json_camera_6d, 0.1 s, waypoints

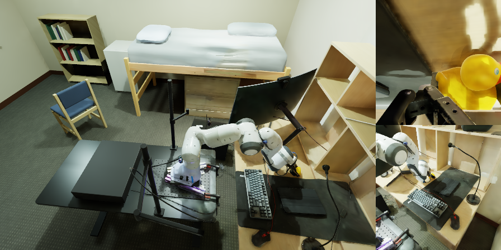R 828 355 1404, 69 66 29, 32 -64 70, 65. Camera 1233, 0 -74 -68
{"arm": {"position": [0.828, 0.355, 1.404], "rotation": [-0.648, 0.390, 0.654, 0.321, -0.638, 0.700], "gripper": 0.065}}

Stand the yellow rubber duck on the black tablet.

{"arm": {"position": [0.828, 0.354, 1.405], "rotation": [-0.646, 0.388, 0.657, 0.325, -0.639, 0.697], "gripper": 0.025}}
